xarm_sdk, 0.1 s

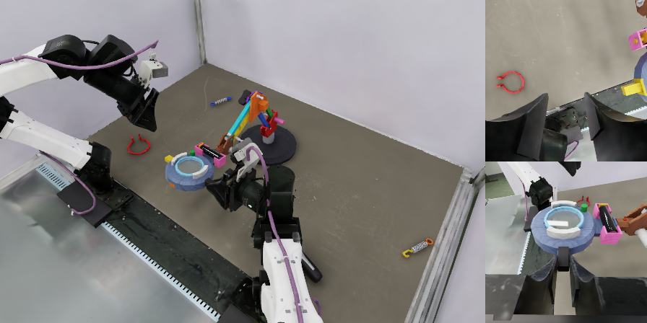R 106 -58 193, 3 100 -6, 99 -4 -16, 16. L 151 204 225, 57 -25 -78, -32 -95 7, 52. Camera -230 -399 776, 54 42 -73, 60 -80 -1
right.set_servo_cartesian([105.9, -58.4, 193.5, -109.7, -80.3, 17.7])
right.set_gripper_position(158)
left.set_servo_cartesian([151.3, 203.6, 225.2, 174.8, -38.1, -15.4])
left.set_gripper_position(514)

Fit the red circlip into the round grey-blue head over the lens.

right.set_servo_cartesian([105.8, -58.4, 193.3, -109.8, -80.2, 17.8])
right.set_gripper_position(0)
left.set_servo_cartesian([162.3, 241.9, 202.0, 177.5, -39.5, -0.1])
left.set_gripper_position(509)
